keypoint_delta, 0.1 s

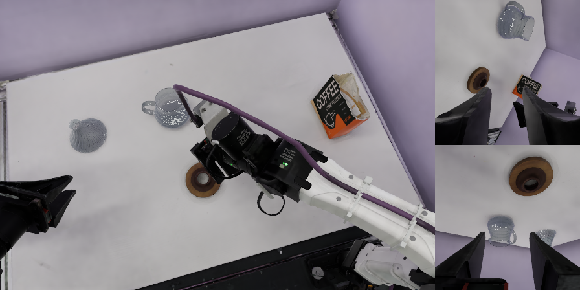R 5 614 188, -46 76 45, -70 0 -72, 64. L -307 553 102, 13 60 79, 16 -80 58, 34. Camera 781, 0 95 32, 100 0 0

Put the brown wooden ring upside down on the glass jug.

R475535497494514478515515473 L519536519576439492570461515
